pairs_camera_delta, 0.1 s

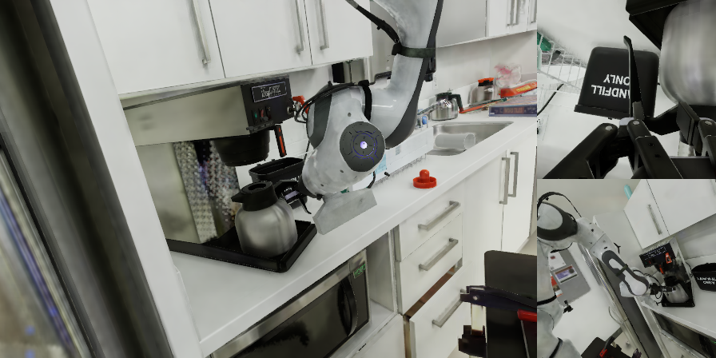R 82 35 734, -15 25 95, -87 42 -25, 33. Camera 418, -18 -94 -29

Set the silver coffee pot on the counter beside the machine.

position x=+6 y=-1 z=+20 rotation rx=+2.4 ry=-0.4 rz=+1.6 grip=+1
